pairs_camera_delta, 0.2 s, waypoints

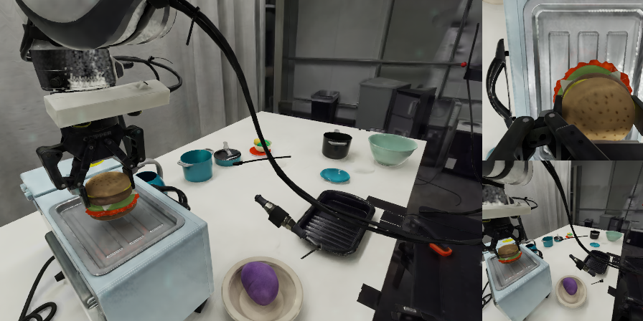R -215 53 421, 1 91 42, -67 32 -67, 68. Camera 488, -3 -89 -46

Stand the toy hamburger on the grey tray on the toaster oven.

position x=-9 y=+7 z=+13 rotation rx=+2.2 ry=+1.8 rz=-0.1 grip=-39
